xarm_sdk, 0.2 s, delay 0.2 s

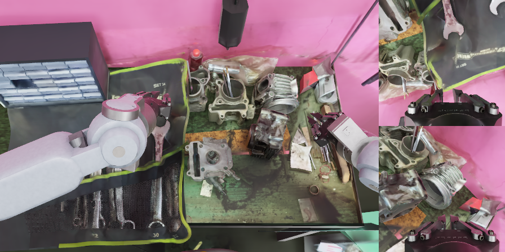R 453 -303 117, 68 7 -73, 54 -73 42, 8. L 506 82 203, 65 -23 -72, 34 94 0, 20. Camera 114 51 918, 39 -3 -92, -9 -100 0
right.set_servo_cartesian([453.5, -302.6, 117.2, 149.9, -32.4, 53.5])
right.set_gripper_position(69)
left.set_servo_cartesian([505.9, 82.5, 202.9, 179.8, 43.6, 160.0])
left.set_gripper_position(161)

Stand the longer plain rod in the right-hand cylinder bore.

right.set_servo_cartesian([424.9, -342.4, 76.9, 174.3, -40.3, 7.9])
right.set_gripper_position(76)
left.set_servo_cartesian([506.0, 82.5, 202.6, 179.8, 43.6, 160.0])
left.set_gripper_position(164)
